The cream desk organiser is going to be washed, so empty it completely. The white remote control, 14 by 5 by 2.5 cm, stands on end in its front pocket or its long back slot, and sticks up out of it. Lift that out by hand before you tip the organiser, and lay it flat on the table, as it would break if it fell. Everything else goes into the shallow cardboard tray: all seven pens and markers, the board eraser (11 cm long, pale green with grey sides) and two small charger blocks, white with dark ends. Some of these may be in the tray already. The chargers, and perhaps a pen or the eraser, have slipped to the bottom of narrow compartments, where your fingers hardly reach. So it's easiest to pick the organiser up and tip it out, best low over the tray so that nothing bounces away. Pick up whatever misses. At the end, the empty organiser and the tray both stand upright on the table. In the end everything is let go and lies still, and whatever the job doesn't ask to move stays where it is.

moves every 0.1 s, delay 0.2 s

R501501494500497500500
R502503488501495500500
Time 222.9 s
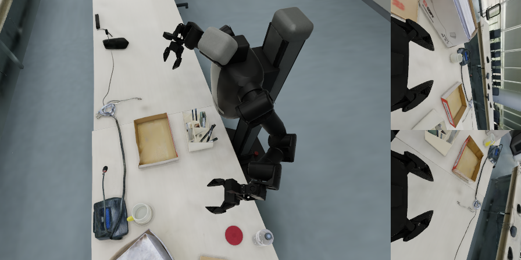C558 R455747530454582466439499579093e553727540 L509750316418557509511500599093e606731378

R504506475501490500500
R506508465502485501500e509491509
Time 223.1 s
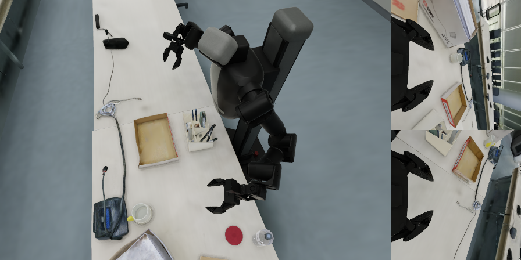C558 R455747529455582465437498578093e553727540 L509750316418557509511500599093e606731378

R508511452502479501500e508487513
R512513445504475500500
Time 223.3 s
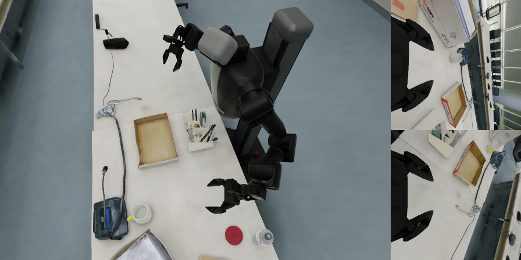C558 R455749523457582462431497572093e554726540 L509750316418557509511500599093e606731378

R512515440504474500500
R512515437504473500500
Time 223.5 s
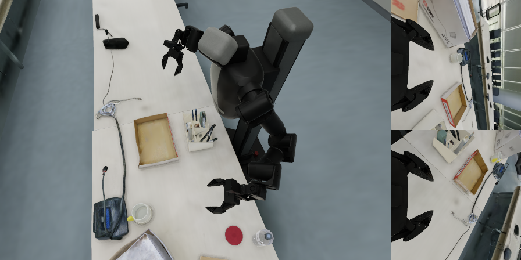C558 R457751513463583458420495560093e555724543 L509750316418557509511500599093e606731378

R512513439503472500500
R512511441503471501500
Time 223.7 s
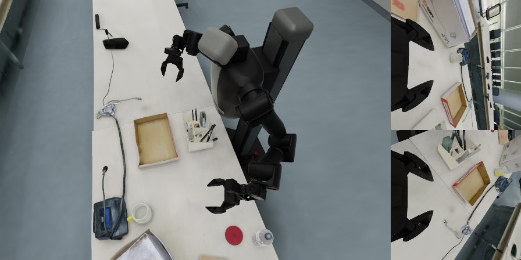C558 R459754500471584454410493544093e552723545 L509750316418557509511500599093e606731378

R514509446502470500500e458489517
R517507449501468498500e451487515
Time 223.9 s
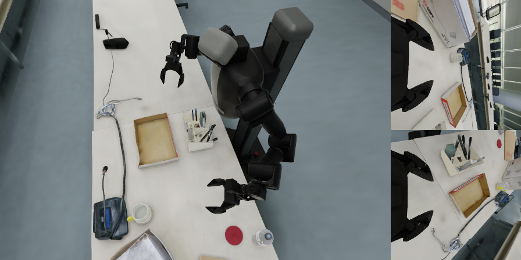C558 R461756488480585451403492524093e546721548 L509750316418557509511500599093e606731378

R518503456501466498495
R519501459500464497495
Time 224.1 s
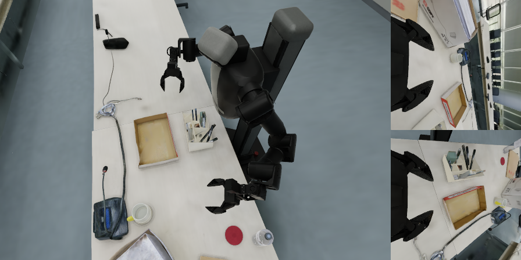C558 R464758476492586449400492502093e538719551 L509750316418557509511500599093e606731378

R518499461500463496492
R518499462500463496494e437491485
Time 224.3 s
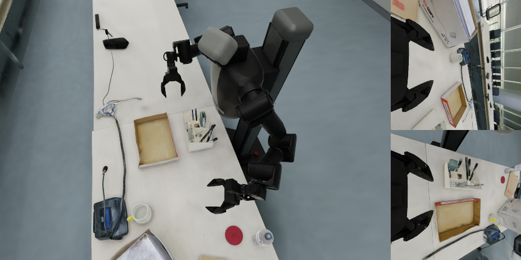C558 R469758467507586449403494476091e527718553 L509750316418557509511500599093e606731378

R517498462500463497493e439495476
R517499465500463497495
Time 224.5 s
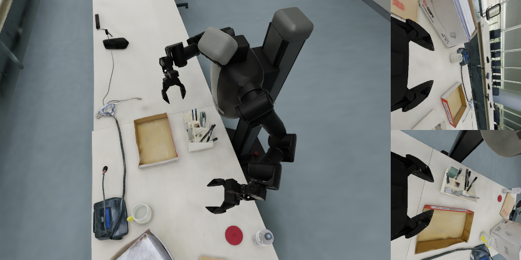C558 R473758458524585453413497450086e515717550 L509750316418557509511500599093e606731378

R518498461499464497493
R519498460499464497495
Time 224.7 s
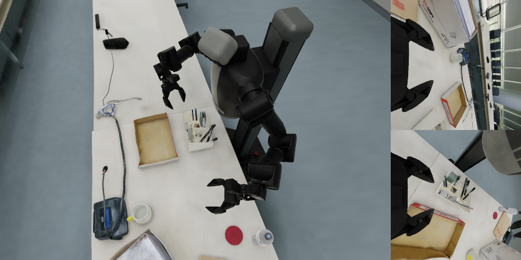C558 R478758451538584461430499428083e503717544 L509750316418557509511500599093e606731378

R518498461499464497493e444483448
R516498463500464497495e443470446
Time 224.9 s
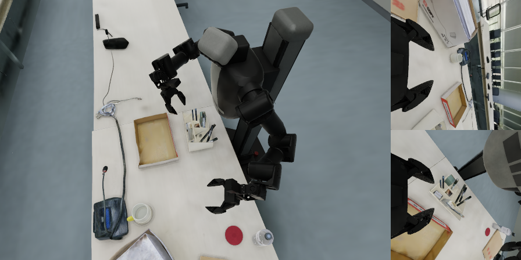C558 R482758444550582472452500412079e494719534 L509750316418557509511500599093e606731378

R511499470501470498495
R510500475501475499500
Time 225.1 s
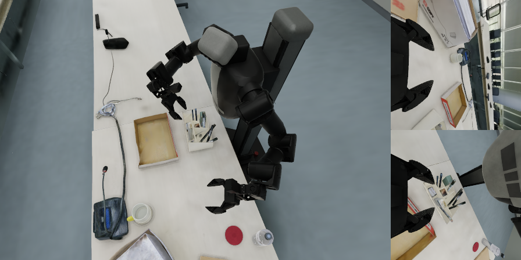C558 R487757435558580485477499403076e483716523 L509750316418557509511500599093e606731378

R507501484501483499500e478479465
R504500490501489500500e485483476
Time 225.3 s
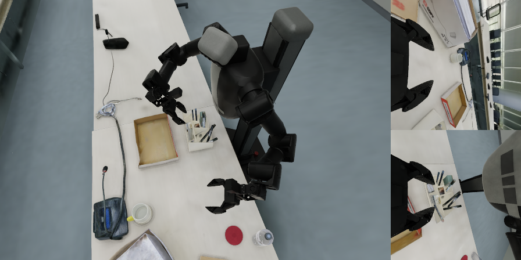C558 R490757428561579500502499400073e474710510 L509750316418557509511500599093e606731378

R500501496501495500500
R501500498
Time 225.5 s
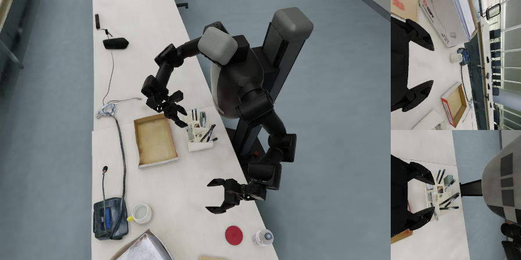C558 R491757426562579505509499400072e471707506 L509750316418557509511500599093e606731378

hold
hold
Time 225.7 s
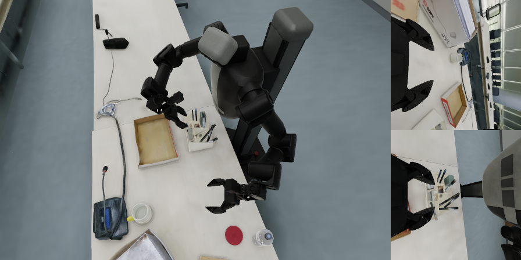C558 R491757425561579507511500401072e470706504 L509750316418557509511500599093e606731378

hold
R501506500500498500500
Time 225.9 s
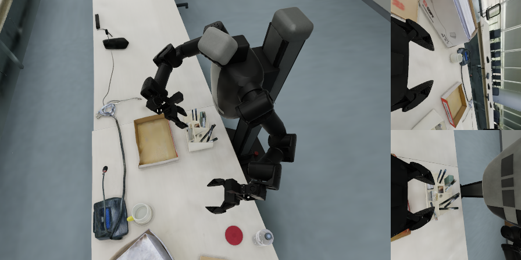C558 R491757425562579507511500401072e470706504 L509750316418557509511500599093e606731378

R501512500500497500500
R502522500501495500500e497497491
R504530501501494500500e497497487
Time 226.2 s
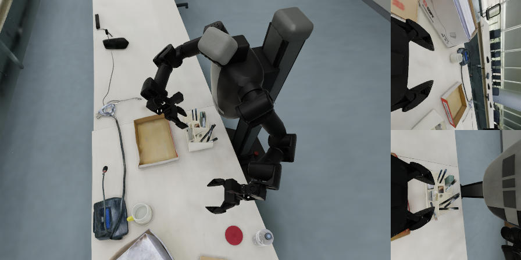C558 R491758425561579507513499401072e470706503 L509750316418557509511500599093e606731378

R504529502501496501500
R505526502
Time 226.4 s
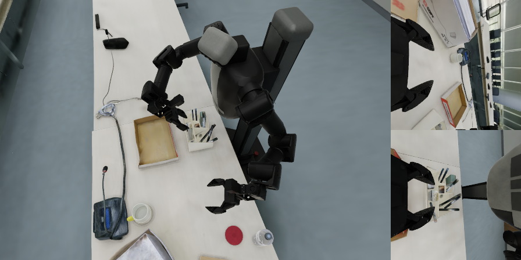C558 R492763425561578510517499401072e470706501 L509750316418557509511500599093e606731378

R505517501
R505512501e494490497
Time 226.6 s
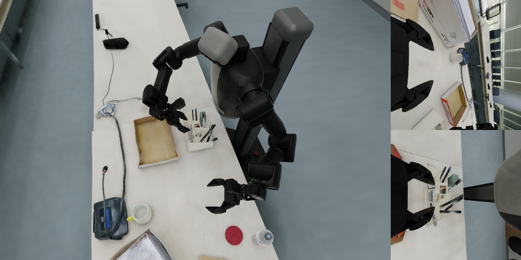C558 R492769426560579512519500402072e470706499 L509750316418557509511500599093e606731378

R502506500500500500466e493488497
R497502503501499501466
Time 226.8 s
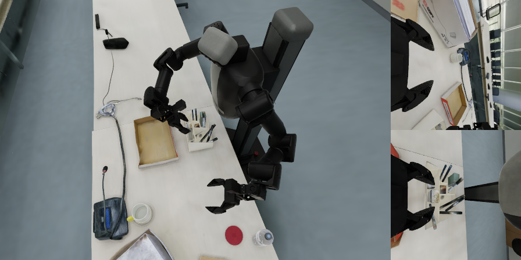C558 R494772426561579511519500402072e470707499 L509750316418557509511500599093e606731378

R499500501500500500474
R500500500500500500491
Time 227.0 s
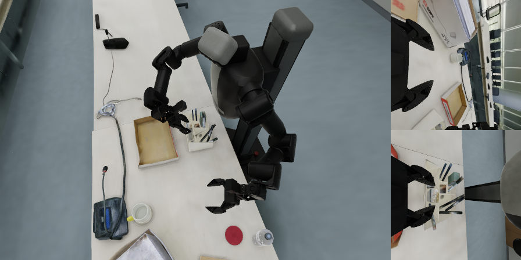C558 R494773426560579512519500402056e469704498 L509750316418557509511500599093e606731378

R500500500500500500494
R500500500500500500494
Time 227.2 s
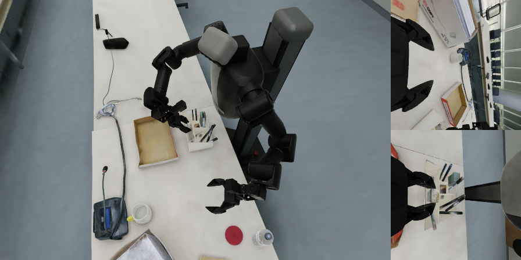C558 R494773426560579512519500402045e469704498 L509750316418557509511500599093e606731378

R500500500500500500494
R500500500500500500504
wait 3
R500494500
R500488500
R499473500
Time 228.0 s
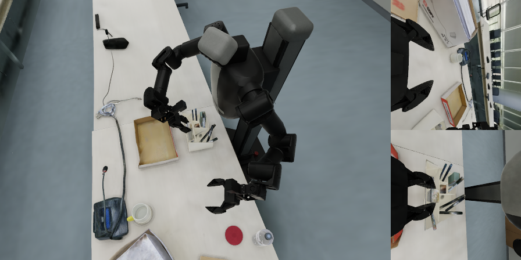C558 R494772426560579512519500402045e469704498 L509750316418557509511500599093e606731378

R498462499e486470505
R496453498e484463505
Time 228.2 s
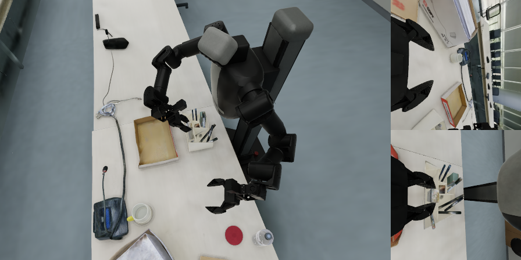C558 R494769426561578512519500402045e468702499 L509750316418557509511500599093e606731378

R494451501
R496454501
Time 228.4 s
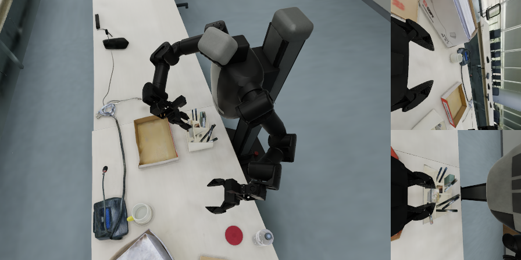C558 R495760425561578512519500402045e465697500 L509750316418557509511500599093e606731378

R498457499
R498469499e493472501
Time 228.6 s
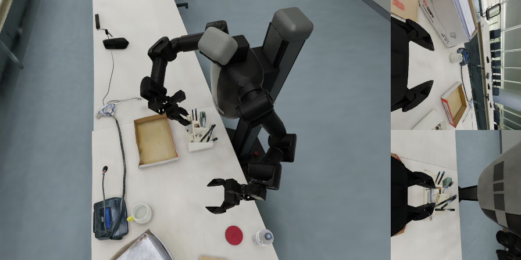C558 R494751426561578512519500402045e463691501 L509750316418557509511500599093e606731378

R498479499e494473500
R497491502
